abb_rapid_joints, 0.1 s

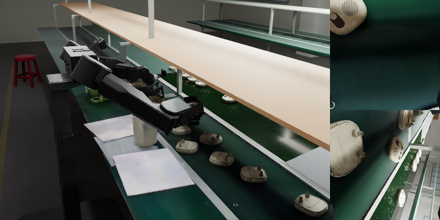R joints -57 37 71 -77 42 10 -43, 520 -78 159, 16 89 -42, 7 41 91, 99. L joints 55 -48 -71 113 64 55 -58, 479 229 173, 57 -6 -82, -9 -100 0, 100. Camera -245 -1646 804, 35 87 -34, 93 -37 0
T_ROB_R: MoveAbsJ [-56.7,36.7,70.8,-77.0,41.9,10.4,-42.9], vmax, fine, tool0;
T_ROB_R: g_MoveTo 99.2;
T_ROB_L: MoveAbsJ [55.0,-48.1,-70.6,113.1,63.7,55.3,-57.8], vmax, fine, tool0;
T_ROB_L: g_MoveTo 100.0;

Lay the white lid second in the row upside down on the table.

T_ROB_R: MoveAbsJ [-57.0,37.0,70.5,-77.0,41.7,10.4,-43.2], vmax, fine, tool0;
T_ROB_R: g_MoveTo 100.0;
